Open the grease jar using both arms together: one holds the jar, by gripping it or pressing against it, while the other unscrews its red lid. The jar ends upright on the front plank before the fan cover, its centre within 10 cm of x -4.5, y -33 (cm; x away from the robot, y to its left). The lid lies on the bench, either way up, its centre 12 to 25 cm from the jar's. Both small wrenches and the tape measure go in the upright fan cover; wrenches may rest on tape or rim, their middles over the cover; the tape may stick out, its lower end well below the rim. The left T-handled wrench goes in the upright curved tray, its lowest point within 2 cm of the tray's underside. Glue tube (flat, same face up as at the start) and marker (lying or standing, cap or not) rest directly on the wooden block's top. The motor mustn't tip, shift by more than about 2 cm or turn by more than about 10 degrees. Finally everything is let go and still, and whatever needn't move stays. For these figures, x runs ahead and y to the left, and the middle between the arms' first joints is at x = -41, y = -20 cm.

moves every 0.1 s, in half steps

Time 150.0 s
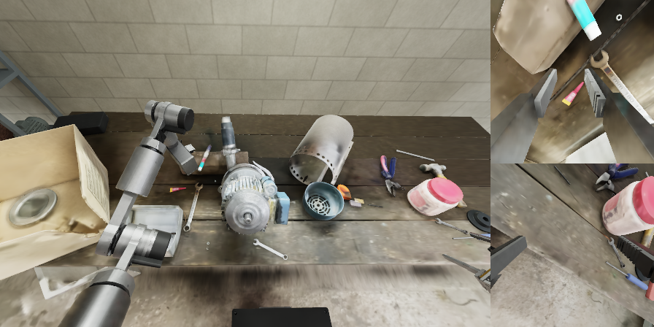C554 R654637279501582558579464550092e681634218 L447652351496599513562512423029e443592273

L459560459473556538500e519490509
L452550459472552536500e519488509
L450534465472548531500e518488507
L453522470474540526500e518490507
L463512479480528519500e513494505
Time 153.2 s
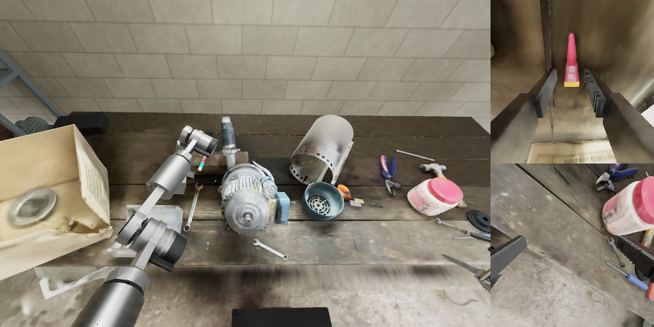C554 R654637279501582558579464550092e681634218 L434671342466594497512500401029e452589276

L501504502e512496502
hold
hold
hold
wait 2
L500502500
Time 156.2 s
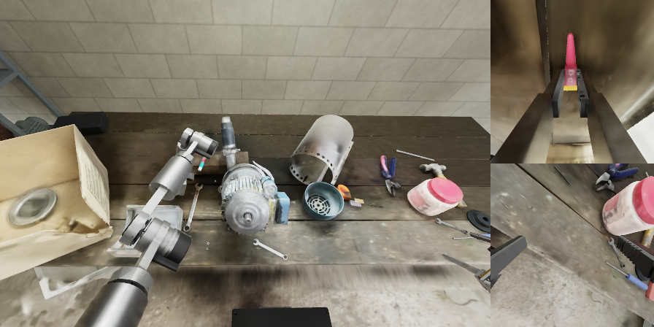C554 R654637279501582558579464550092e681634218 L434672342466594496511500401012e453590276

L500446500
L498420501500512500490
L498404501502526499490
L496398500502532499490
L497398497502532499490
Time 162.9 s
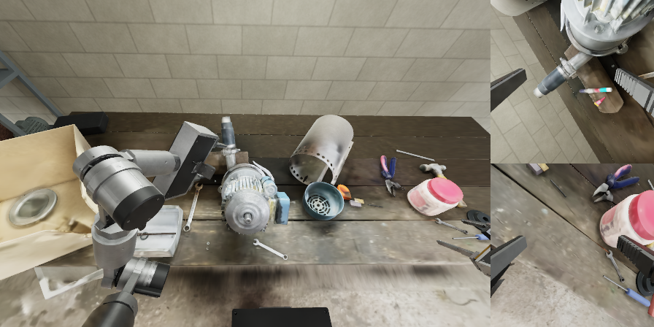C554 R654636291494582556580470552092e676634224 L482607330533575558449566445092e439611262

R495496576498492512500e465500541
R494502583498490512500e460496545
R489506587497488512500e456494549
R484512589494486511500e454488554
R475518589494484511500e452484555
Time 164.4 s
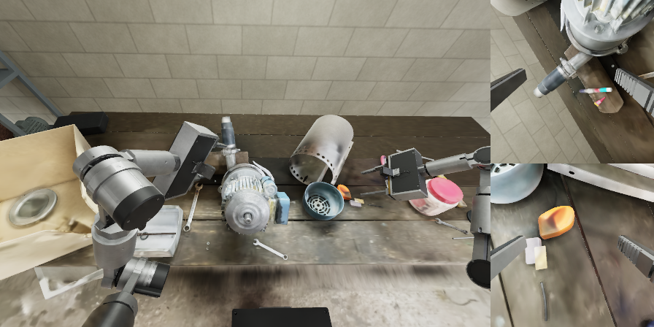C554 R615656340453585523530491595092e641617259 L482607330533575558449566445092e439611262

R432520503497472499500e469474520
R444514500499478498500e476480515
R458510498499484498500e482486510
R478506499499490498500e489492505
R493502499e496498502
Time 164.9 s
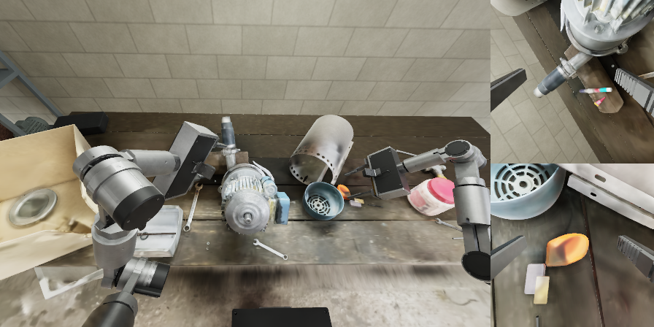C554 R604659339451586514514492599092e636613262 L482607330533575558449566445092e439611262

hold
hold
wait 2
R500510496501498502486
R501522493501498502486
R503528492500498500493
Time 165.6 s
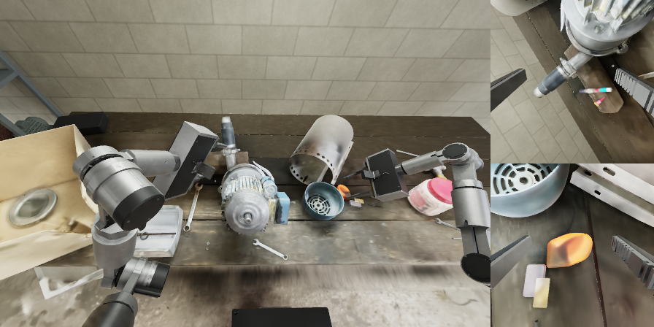C554 R604662338451586514513492599081e636614262 L482607330533575558449566445092e439611262

R501526493502496499500
R500528496
R502530499
R500518500
R500510500
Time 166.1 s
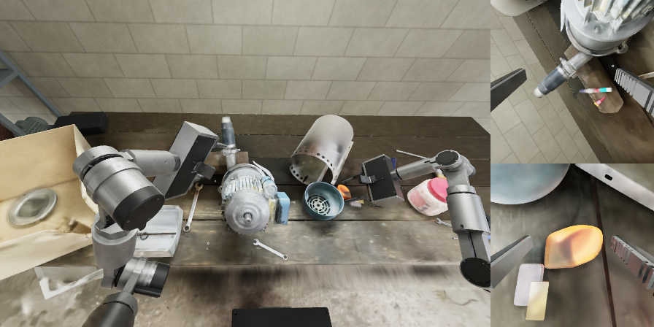C554 R604668338451586514511491599080e636616260 L482607330533575558449566445092e439611262

R500510500
R500506500500500500460
R500502500500500500460
R500500500500500500460
R500500500500500500460
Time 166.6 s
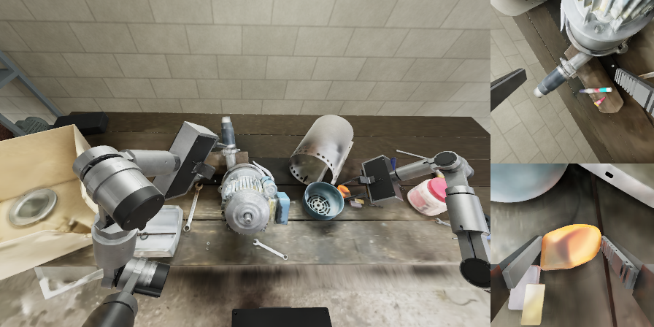C554 R604669338451586514512491599058e636617260 L482607330533575558449566445092e439611262

R500500500500500500460
R500500500500500500460
R498476496
R500450494
R489436470502490495490
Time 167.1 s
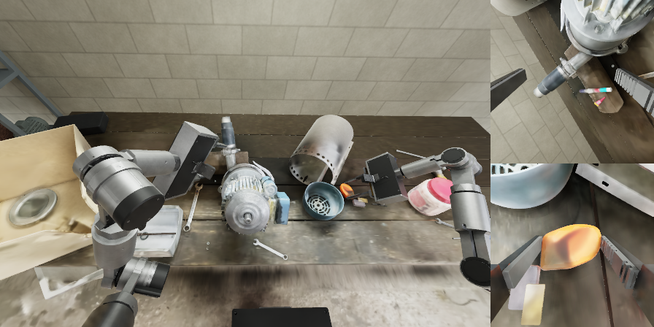C554 R604662336451586513510491599058e636616260 L482607330533575558449566445092e439611262

R479432446506478489490
R474436433507474486490
R472440429506472484490
R471442427506472484490
R471442427507472486490
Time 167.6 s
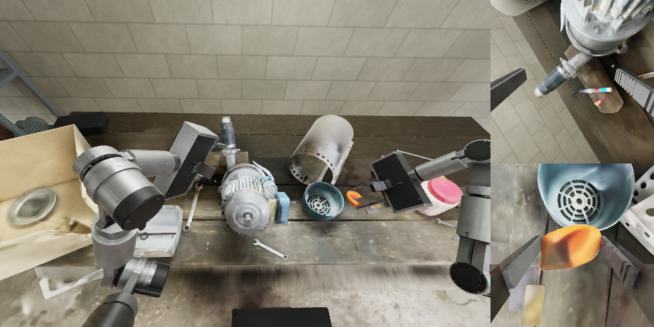C554 R598646318460592508485485598058e629617258 L482607330533575558449566445092e439611262

R485466459503484492490
R495492489
hold
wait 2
R490500502501494497490e494496500
R467504505505480491490e478486505
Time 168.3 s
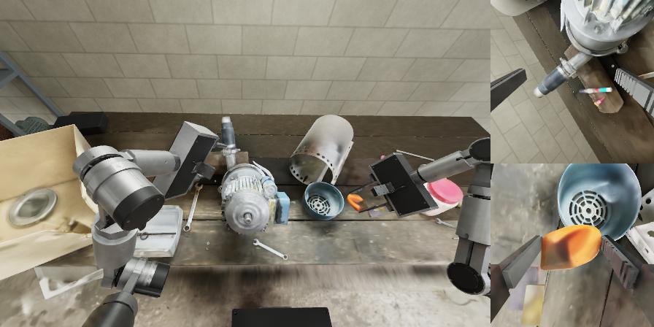C554 R595643315463593506476484596058e626615258 L482607330533575558449566445092e439611262

R442508507510460483490e460476508
R426508505514444472490e446464510
R422508507516438467490e439458509
R429506506518436464490e439458504
R441504505516442465490e444460502
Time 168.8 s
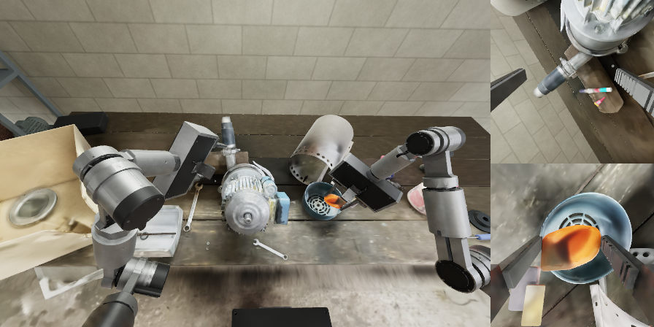C554 R577646316487599505427487567058e613607260 L482607330533575558449566445092e439611262

R459502506512454471490e456468499
R476500506507472482490e473480498
R490498502503490492490e491492499
hold
hold
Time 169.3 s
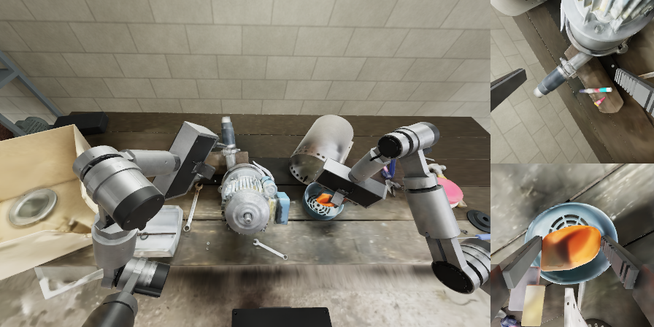C554 R572646317497600508415493553058e608603260 L482607330533575558449566445092e439611262

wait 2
R498512501
R498524501
R497528499
R496528500501498502490
R496528500
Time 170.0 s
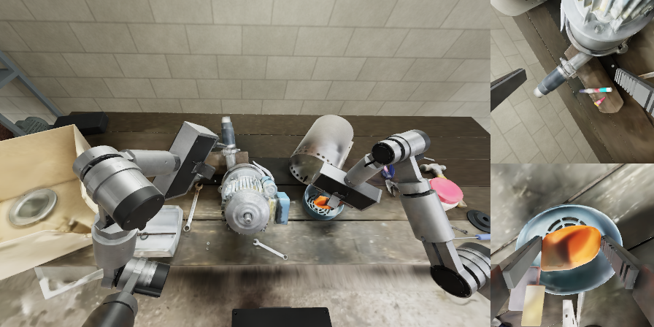C554 R572652317497600509415493552058e608605258 L482607330533575558449566445092e439611262

R497530499
R496528502e489510485
R498520501e487506486
R497520499
R499526498
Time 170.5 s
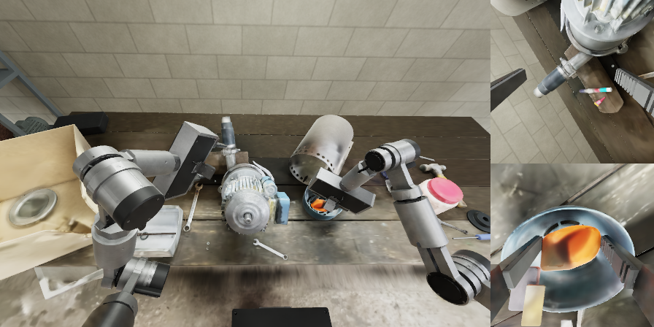C554 R571658317497600509415492552058e607608256 L482607330533575558449566445092e439611262

R500528500
R500530500
R500520500
R500516500
R500516500
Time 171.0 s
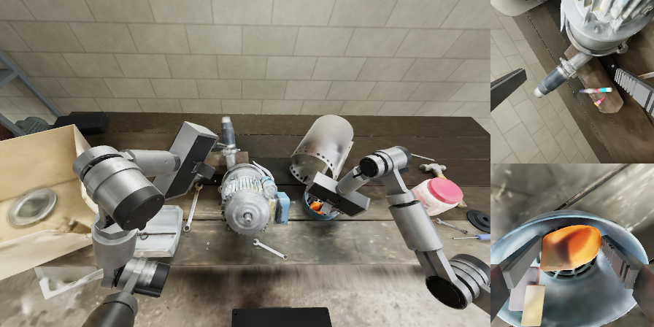C554 R570664317496600509415492552058e607610254 L482607330533575558449566445092e439611262

R500510500500500500514
R500502500500500500509
R500500500502500499506
hold
hold
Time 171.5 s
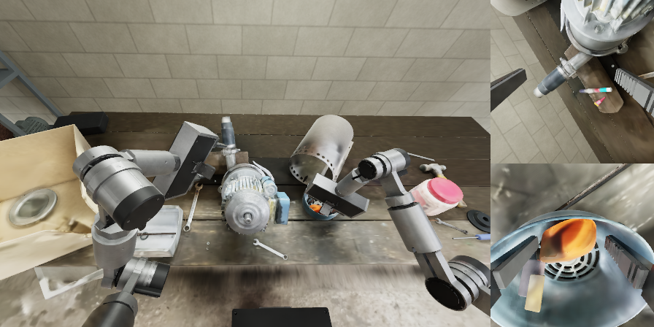C554 R571665317496599509415492552068e607610254 L482607330533575558449566445092e439611262

hold
hold
R500472500
R500446500
R499420498500500500462
R498406494500500500462
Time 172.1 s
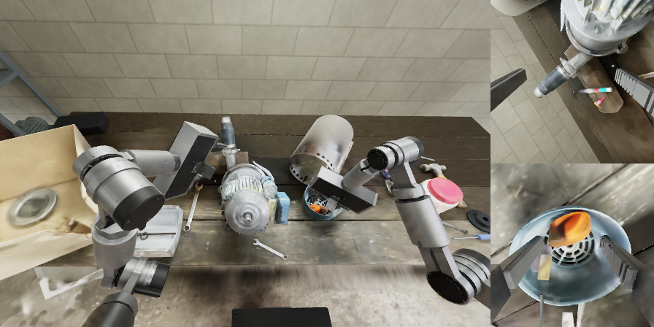C554 R571653317497600509415493552051e606607256 L482607330533575558449566445092e439611262

R489408470498512505467e474472500
R482420442497524512480e469490483
R487458460497514508492
R495490489
hold
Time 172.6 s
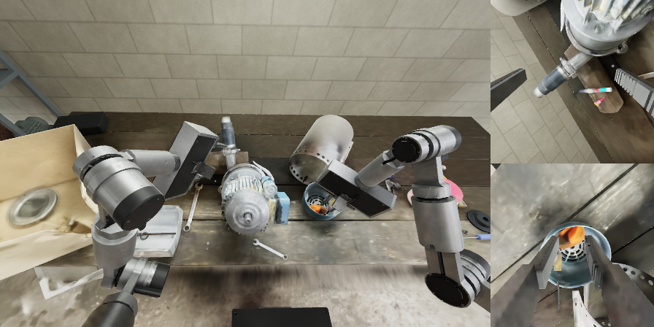C554 R568640309493599508421490560026e602604255 L482607330533575558449566445092e439611262

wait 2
R501500502501502502500e502502499
R496502506503508503500e504506500
R491502508506514504500e506510500
R487502510509518505500e510514498
R483504511510522509500e514520498
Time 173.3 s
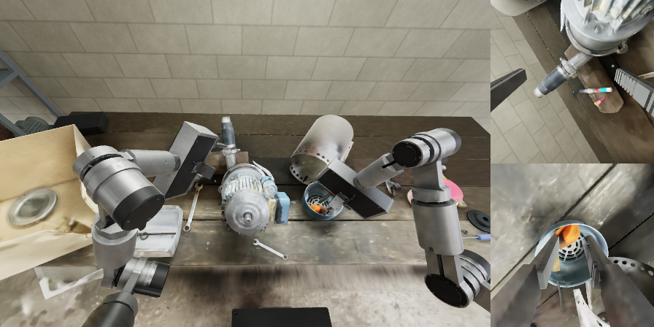C554 R566640311491599514429484569025e603606255 L482607330533575558449566445092e439611262

R476506510512526512500e518524497
R472508505510528513500e519526494
R468510501509528516500e521526493
R465512493510528518500e523530492
R461516486505526517500e525530492
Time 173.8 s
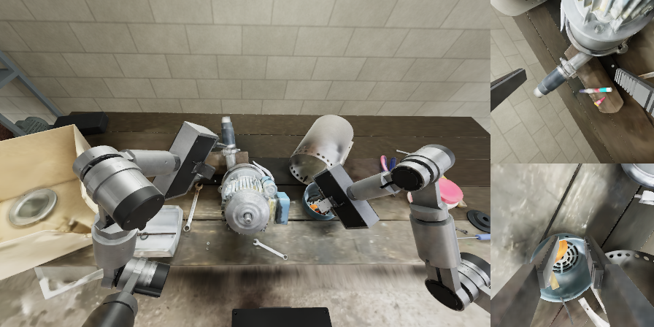C554 R558642311482595526453469583025e609613253 L482607330533575558449566445092e439611262

R460518478503524518500e523526492
R460520471501522519500e524528490
R461522464499518518500e522526491
R464522461496516517500e520522491
R468522461495514513500e518518492
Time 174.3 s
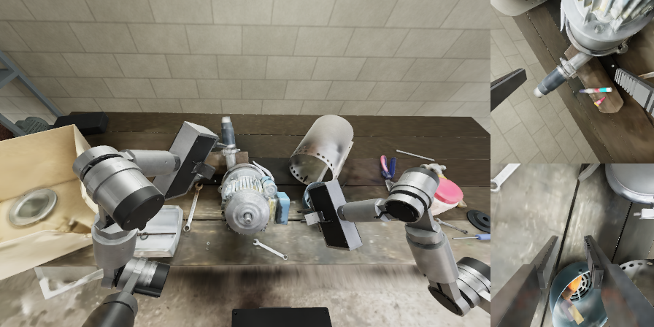C554 R548647303473592529475464590025e614619251 L482607330533575558449566445092e439611262

R474518465494510511500e515514494
R481514471495508509500e510512493
R490508482498504505500e507508495
R495502493e504502498
hold
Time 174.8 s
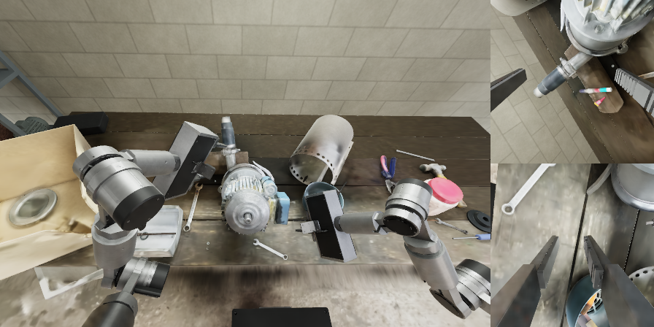C554 R544650298469591528481465592025e616621250 L482607330533575558449566445092e439611262

hold
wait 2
R497502497499504503500e499502498
R487510495496510506500e500506494
R476516489492520512500e499512487
R465522484489528520500e500518480
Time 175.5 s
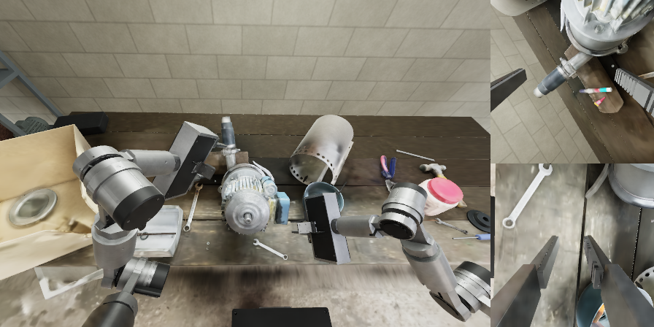C554 R541652297466590528495468595025e617623248 L482607330533575558449566445092e439611262

R458526479486532523500e502522473
R452528473483534527500e501524471
R450526469481536527500e502524469
R452524468479536528500e500522470
R454522469480534526500e501520471
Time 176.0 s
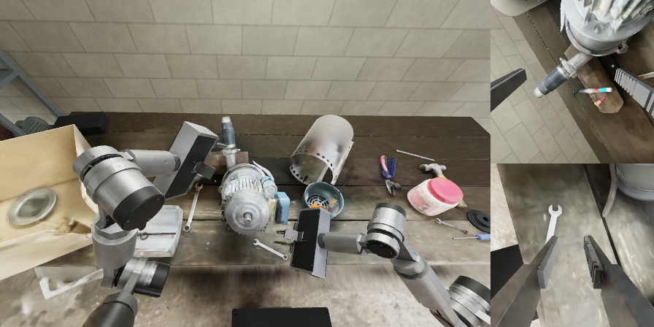C554 R528659290454584527533488594025e617629241 L482607330533575558449566445092e439611262

R462518473483528520500e501516476
R471512478485520515500e499512481
R483506485491512510500e500506489
R493502494497504503500e502504495
hold
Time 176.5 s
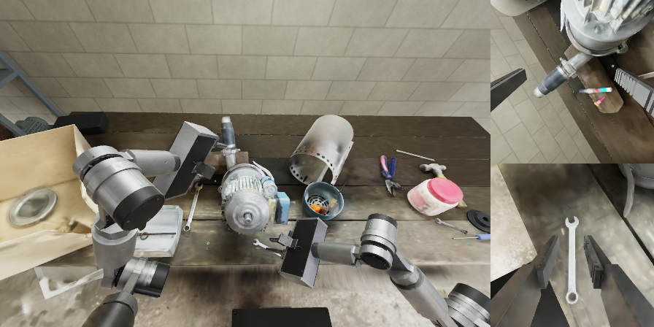C554 R523661285449582526545500589025e617631237 L482607330533575558449566445092e439611262

hold
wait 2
R500508500
R500516500
R502518499
R502518499
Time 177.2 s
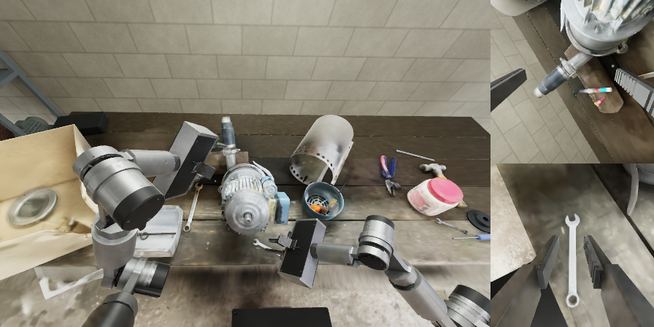C554 R522663285448582526545501589025e617632236 L482607330533575558449566445092e439611262

R502520499
R502520499
R502520499
R501520497
R501518497
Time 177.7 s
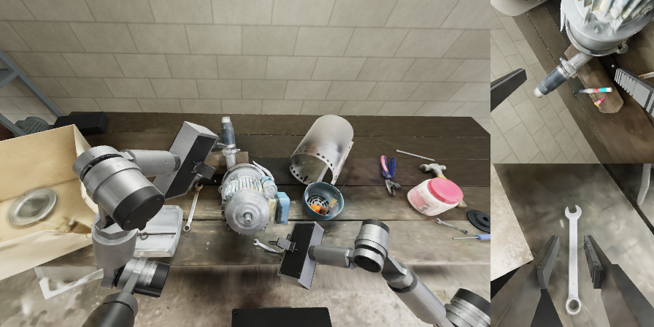C554 R523668285448582525545501589025e619633234 L482607330533575558449566445092e439611262

R502512499
R500508500
R500506500
R500506500
R501504502
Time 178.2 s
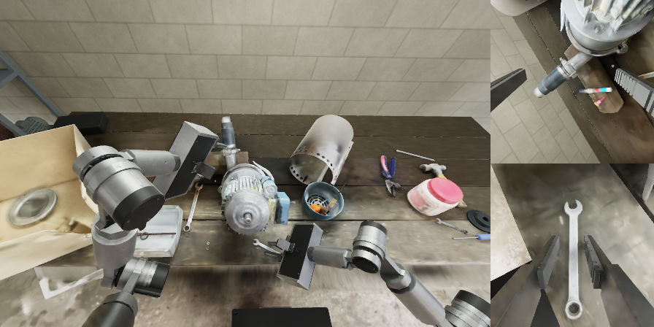C554 R523670285448582525545501589025e619634234 L482607330533575558449566445092e439611262

R501504502
R500506500
R500506500
R500504500
R500504500
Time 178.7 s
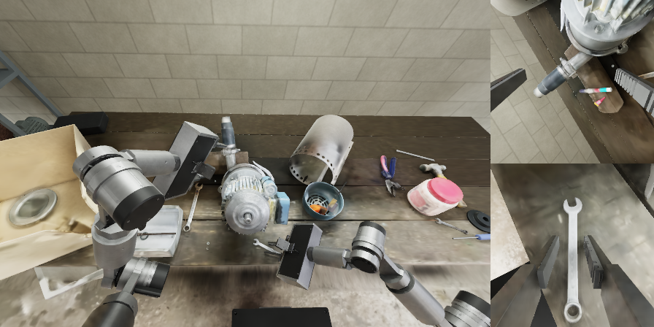C554 R523671285448582525545501589025e620634233 L482607330533575558449566445092e439611262

R500504500
R500506500
R500506500
R500504500
R500504500
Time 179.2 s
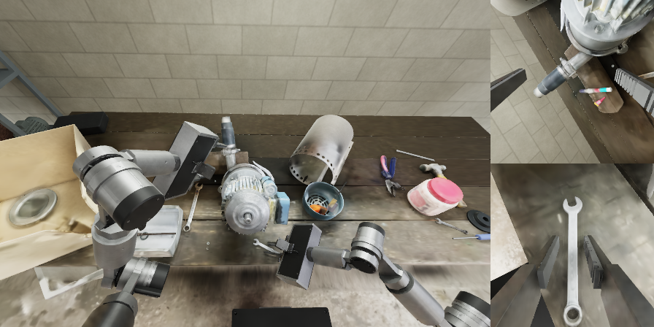C554 R522672285448581526545501589025e620634233 L482607330533575558449566445092e439611262

R500500500
hold
R502500499
R502498499
hold
R500500500500500500487
R500500500500500500487
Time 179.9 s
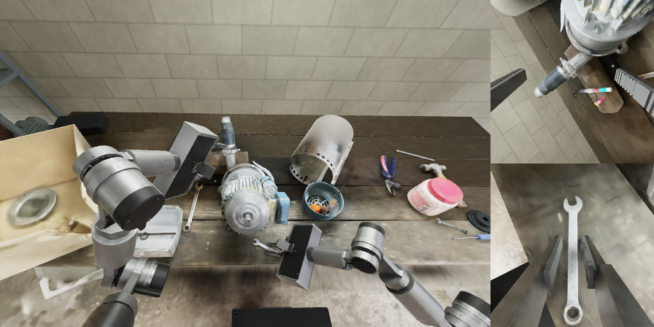C554 R523672285448582526545501589017e620634233 L482607330533575558449566445092e439611262

R500500500500500500493
hold
hold
hold
R500500500500500500487
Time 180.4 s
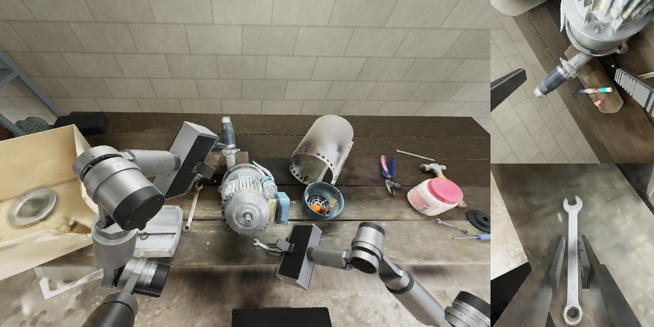C554 R523672285448582526545501589012e620634233 L482607330533575558449566445092e439611262

R500500500500500500487
R500500500500500500491
R500500500500500500492
R500500500500500500492
R505474502
R509446505
R531436526495512493492
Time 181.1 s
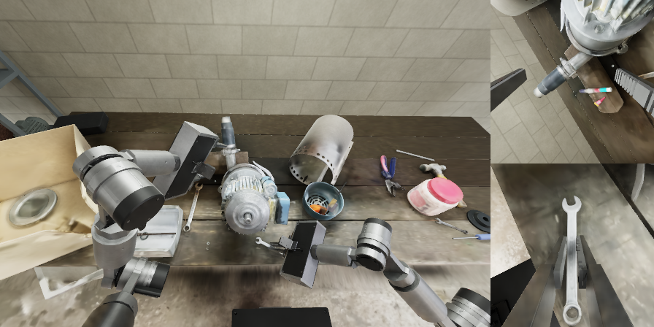C554 R526666286451583526547501588010e619632236 L482607330533575558449566445092e439611262

R553434543488524488492
R564434553488528488492
R566438554488528488492
R569440555487528486492
R569438555487528486492
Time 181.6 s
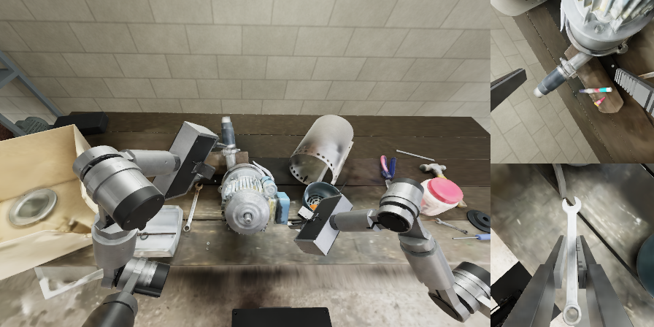C554 R543650300468591525568503574010e615621249 L482607330533575558449566445092e439611262

R540464533492516492492
R508488509
hold
hold
R513498516499504498492e500496504
R548490558500514494492e499484513
